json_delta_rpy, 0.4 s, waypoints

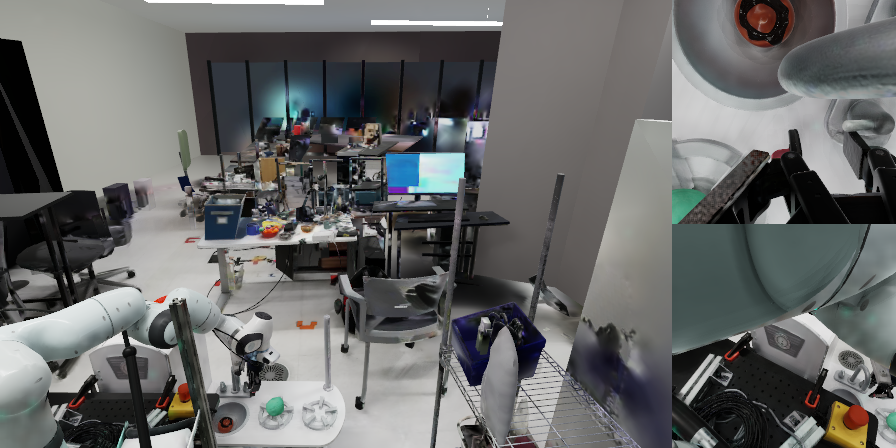R 581 -300 -328, -9 19 -98, 90 43 0, 38. Camera -531 -693 799, 94 4 -34, 5 -100 0

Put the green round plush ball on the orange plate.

{"arm": {"position": {"x": 5.1, "y": -8.7, "z": 13.2}, "rotation": {"roll": -0.1, "pitch": -0.2, "yaw": -0.1}, "grip": 0.48}}
